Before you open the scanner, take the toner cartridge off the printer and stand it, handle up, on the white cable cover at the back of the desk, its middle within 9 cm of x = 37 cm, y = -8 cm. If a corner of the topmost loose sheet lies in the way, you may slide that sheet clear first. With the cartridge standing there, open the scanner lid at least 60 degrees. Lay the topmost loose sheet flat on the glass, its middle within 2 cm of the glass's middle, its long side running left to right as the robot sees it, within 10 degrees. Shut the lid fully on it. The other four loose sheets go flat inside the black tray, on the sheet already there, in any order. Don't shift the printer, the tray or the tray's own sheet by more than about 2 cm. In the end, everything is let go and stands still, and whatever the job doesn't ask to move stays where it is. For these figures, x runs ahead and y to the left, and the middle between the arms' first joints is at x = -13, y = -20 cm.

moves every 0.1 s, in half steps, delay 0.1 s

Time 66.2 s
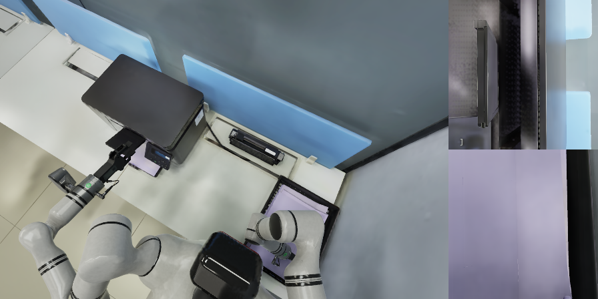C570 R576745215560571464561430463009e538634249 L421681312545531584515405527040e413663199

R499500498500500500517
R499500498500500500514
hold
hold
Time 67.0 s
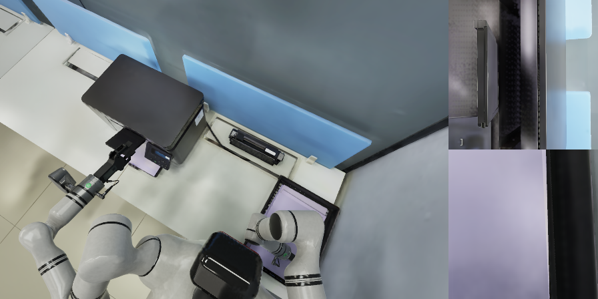C570 R575744215560571464561430464025e538633249 L421681312545531584515405527040e413663199

R476438527502500501500
R483432531503500503500
R499420542508502508500
R511410549512502515500
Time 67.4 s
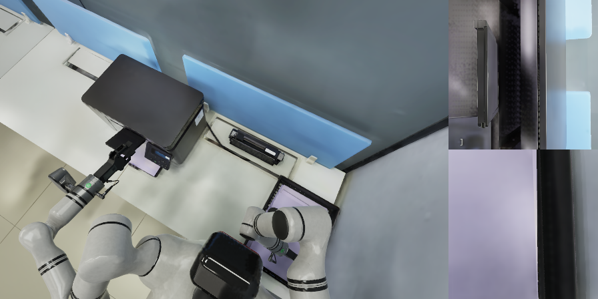C570 R570732220558573465563432463025e539621249 L421681312545531584515405527040e413663199

R517404558513502517500
R516404560515502519500
R516402554515504517500
R518402551513504517500
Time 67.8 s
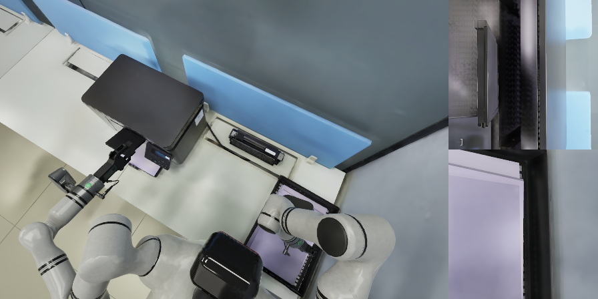C570 R573713230549582471572443459025e552598244 L421681312545531584515405527040e413663199

R510444530509504510500
R504482507505504503500
R499500496
hold
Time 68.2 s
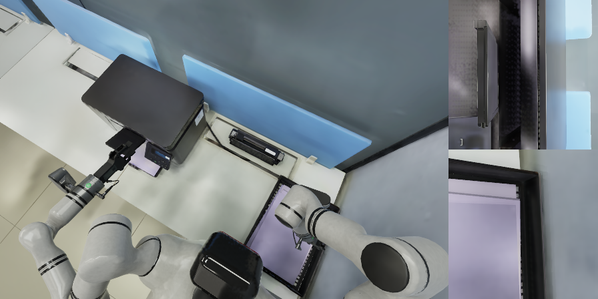C570 R575703236543586474574450456025e560587236 L421681312545531584515405527040e413663199

hold
hold
hold
hold
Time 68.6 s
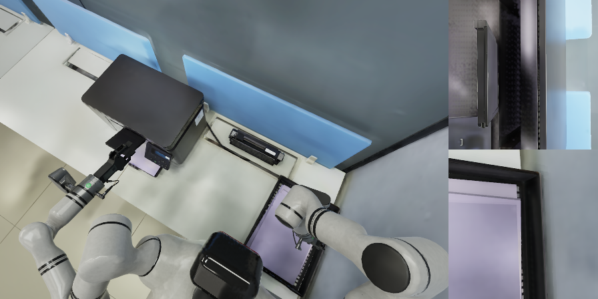C570 R575703236543587474574450456025e560587236 L421681312545531584515405527040e413663199

hold
hold
hold
hold
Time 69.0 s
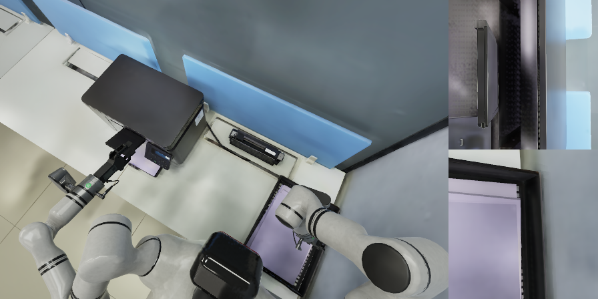C570 R575703235543587474574450456025e560587236 L421681312545531584515405527040e413663199

hold
hold
hold
hold
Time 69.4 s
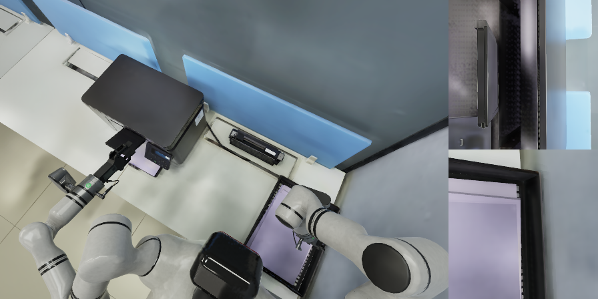C570 R575703235543587474574450456025e560587236 L421681312545531584515405527040e413663199

done
